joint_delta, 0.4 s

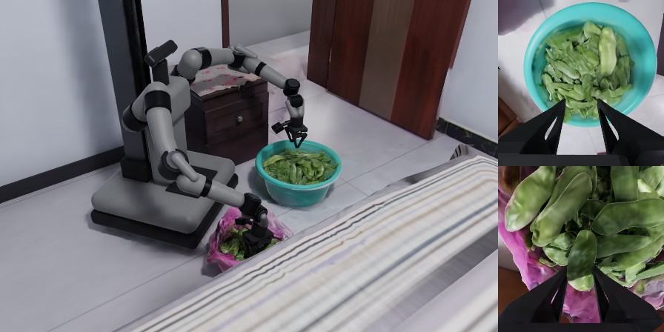R joints -45 38 -58 -69 -47 -35 -69, 445 -259 138, -10 -19 -98, 49 84 -22, 40. L joints -55 64 -57 -87 -23 -36 -67, 440 304 283, -1 -4 -100, -65 76 -3, 52. Camera 827 -1398 1346, -27 78 -56, 94 33 0

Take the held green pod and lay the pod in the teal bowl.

R447588482384620532478497 L496490508491682481478509
